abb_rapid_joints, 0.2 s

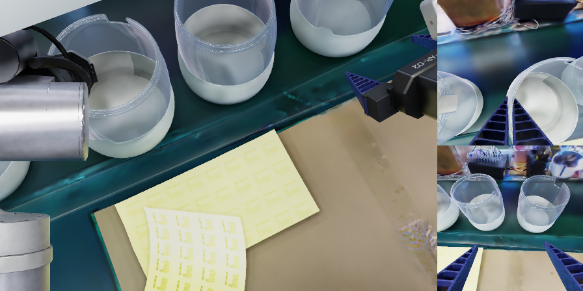R joints -10 -8 -8 -138 -14 87 -92, 439 -234 229, 80 9 -59, 11 -99 0, 103. L joints -52 21 -11 -76 19 73 74, 617 158 190, 66 -9 -74, -14 -99 0, 7. Camera 219 96 774, 34 -15 -93, -41 -91 0
T_ROB_R: MoveAbsJ [-10.0,-7.6,-7.7,-137.6,-13.8,86.5,-91.8], vmax, fine, tool0;
T_ROB_R: g_MoveTo 103.4;
T_ROB_L: MoveAbsJ [-51.8,21.4,-11.2,-76.4,18.8,73.2,74.4], vmax, fine, tool0;
T_ROB_L: g_MoveTo 6.9;

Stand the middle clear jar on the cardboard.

T_ROB_L: MoveAbsJ [-51.8,21.4,-11.1,-76.5,18.7,73.0,74.3], vmax, fine, tool0;
T_ROB_L: g_MoveTo 0.0;
